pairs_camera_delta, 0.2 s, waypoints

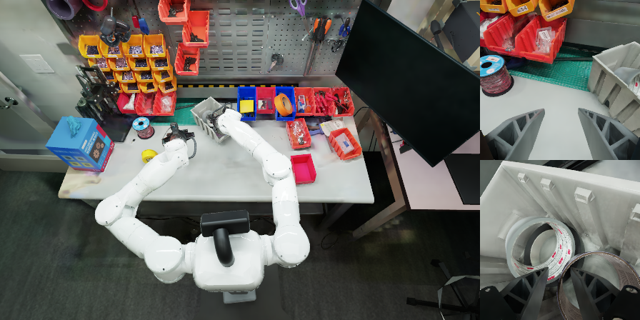R -131 -198 1392, -30 -14 94, 88 35 33, 23. L -297 -133 1244, -18 -40 90, 97 -22 10, 34. Camera 1189, -2 -50 -87

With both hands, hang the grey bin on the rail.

R: position x=+3 y=+1 z=-8 rotation rx=+0.0 ry=+0.0 rz=+0.0 grip=+1 | L: position x=+0 y=+0 z=+0 grip=+1
